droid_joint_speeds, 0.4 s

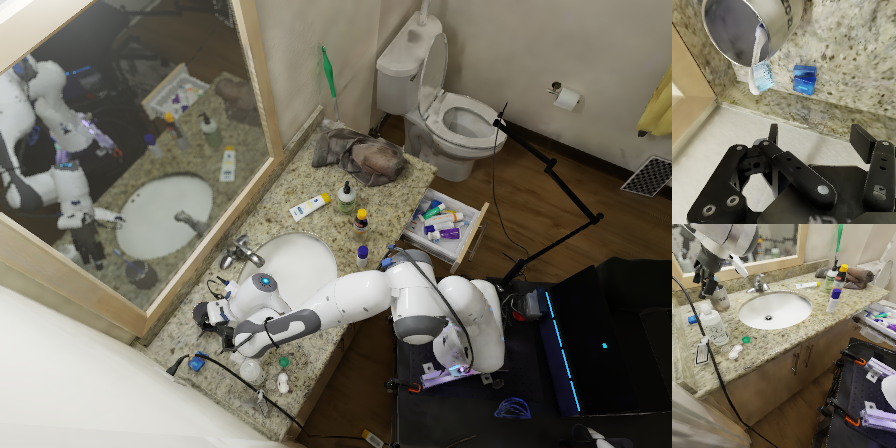R joints 0 29 5 -101 48 159 -104, -67 784 155, -33 56 -77, -49 -79 -37, 77. Camera -328 379 1484, 46 3 -89, 6 -100 -1

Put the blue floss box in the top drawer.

[0.05, 0.18, -0.01, 0.13, 0.00, 0.10, 0.06, 0.12]
